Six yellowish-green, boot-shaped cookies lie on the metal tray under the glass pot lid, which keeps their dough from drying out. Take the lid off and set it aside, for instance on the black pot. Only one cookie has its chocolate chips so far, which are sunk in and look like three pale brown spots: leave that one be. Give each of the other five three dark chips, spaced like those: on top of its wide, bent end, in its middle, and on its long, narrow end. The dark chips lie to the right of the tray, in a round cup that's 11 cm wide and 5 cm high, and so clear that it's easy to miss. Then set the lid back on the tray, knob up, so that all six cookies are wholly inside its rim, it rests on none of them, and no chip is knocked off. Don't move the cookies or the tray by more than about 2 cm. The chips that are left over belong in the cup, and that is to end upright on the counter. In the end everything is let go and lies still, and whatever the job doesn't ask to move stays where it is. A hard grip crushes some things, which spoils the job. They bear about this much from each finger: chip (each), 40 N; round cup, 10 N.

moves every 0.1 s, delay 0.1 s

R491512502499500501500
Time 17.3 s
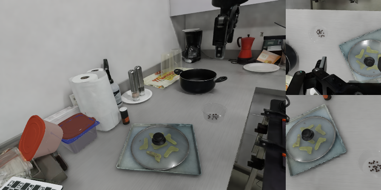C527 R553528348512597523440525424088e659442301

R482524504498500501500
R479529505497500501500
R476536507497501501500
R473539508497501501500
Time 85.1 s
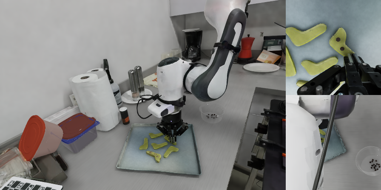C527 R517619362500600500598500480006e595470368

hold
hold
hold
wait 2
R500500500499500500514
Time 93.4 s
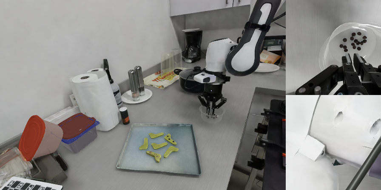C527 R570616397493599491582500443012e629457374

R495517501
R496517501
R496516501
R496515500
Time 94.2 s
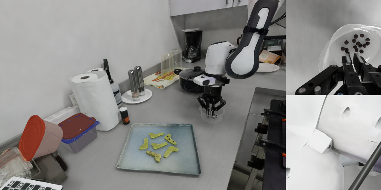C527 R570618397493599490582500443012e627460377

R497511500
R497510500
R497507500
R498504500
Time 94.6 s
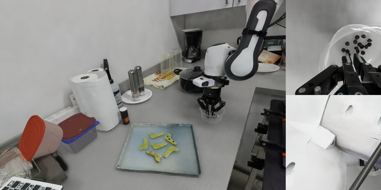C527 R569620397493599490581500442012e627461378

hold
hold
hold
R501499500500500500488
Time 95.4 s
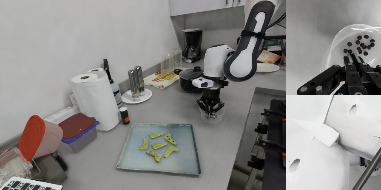C527 R569621397493599490581499442006e626462379

R501499499500500500495
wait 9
R501499500500500500514
R501500500500500500507
R501500500500500500507
hold
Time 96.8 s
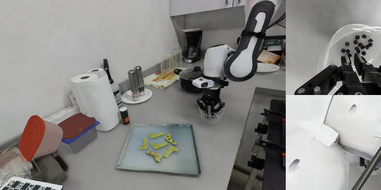C527 R569621397493599490581499442012e626462378

R501500501500500500488
R500500501500500500488
R501500501500500500490
R500500501500500500495
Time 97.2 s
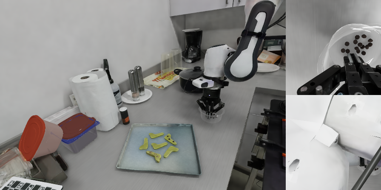C527 R569621397493599490581499442006e627461378

R500500501500500500495
R500500501500500500495
R500498501
R500496501
R504477502
R507458502
R506438500
R507425499
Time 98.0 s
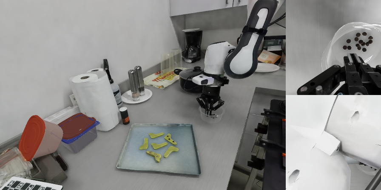C527 R568616398491599489580501440006e630459376

R494440492502496496495
R482460485503494495495
R470479480503493495495
R472490482501495497495
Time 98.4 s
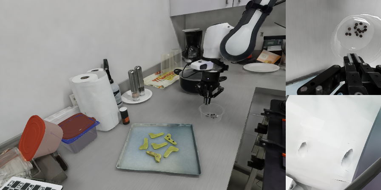C527 R565600398492599492582502443006e634449365

R467496484500496497495
R462499487500497497495
R455501488501496497495
R461503491501497497495
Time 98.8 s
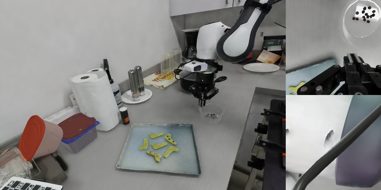C527 R556599392493600493585502447006e629449363

R459506490500497497495
R457508490500496497495
R452510489500496497495
R460509491500497497495
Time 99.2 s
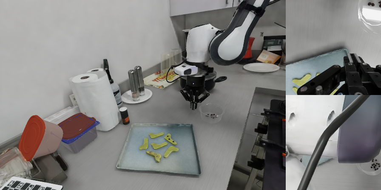C527 R545599388495600495587502450006e624451364

R459510490500497497495
R457510490501497497495
R453511488501496497495
R461510490501497497495
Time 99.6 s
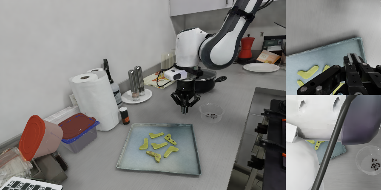C527 R532601384496600497589502454006e616456367

R459511490501497497495
R458512490501497497495
R453512489501496496495
R461511491501497496495
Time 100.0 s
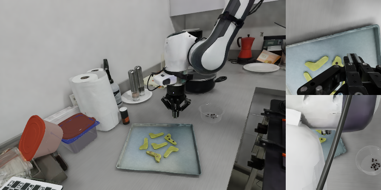C527 R523602381496600498591502458006e610459368

R460517490501497496495
R461521491502497497495
R461524491502497497495
R467523492501498497495
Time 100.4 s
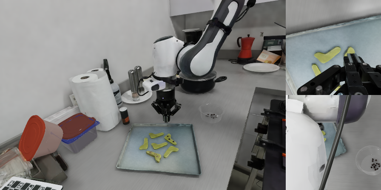C527 R511605377497600499592502462006e602465369

R477526495500499497495
R486527499500500497495
R492527502501500497495
R494525502501501497495
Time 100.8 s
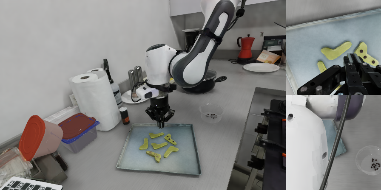C527 R507610375498600499593502463006e597470370

R494521501
R493518499
R493516499
R493516499
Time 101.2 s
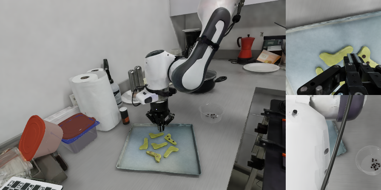C527 R507615375499600499593500463006e595474371

R494516499
R494514499
R493512499
R493509499
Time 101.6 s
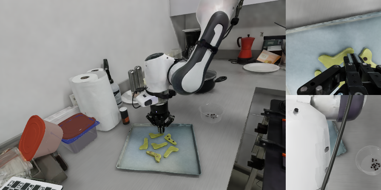C527 R507617376500600499593500463006e594475371

R493508499
R493507498
R494507498
R494506498
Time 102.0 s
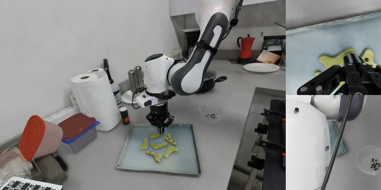C527 R506618376500600500593500463006e593476372

R496505499
R498503500
hold
hold
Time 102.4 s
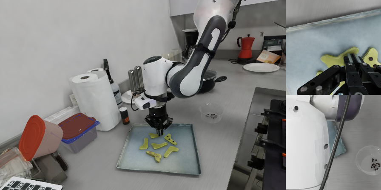C527 R505620375500600500593500462006e592477371

hold
hold
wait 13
R501498500500500500514
R501498500500500500507
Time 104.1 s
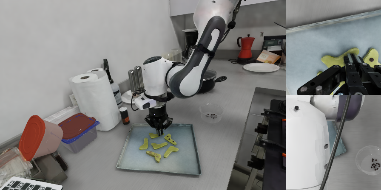C527 R505620375500600500593500462006e592477371

R501497500500500500507
R501496500
R501492499
R501489499
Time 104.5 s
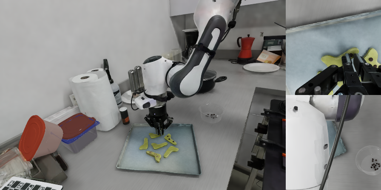C527 R505619375500600500593500462013e592477371

R505473500
R510458502
R525459506499499498500
R540465509499497496500
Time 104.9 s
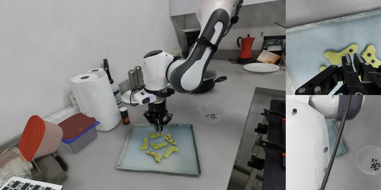C527 R504613376498600501593502462013e595473371

R551475510498495495500
R555484510498494495500
R556489509497494495500
R554490508497494496500
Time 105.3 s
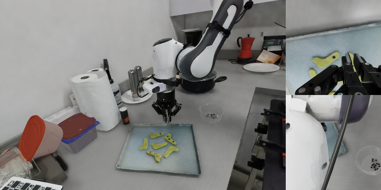C527 R517606380500600501594500465013e604464370

R537492504497496497500
R534491505498496498500
R534491505498495499500
R539490507497495499500
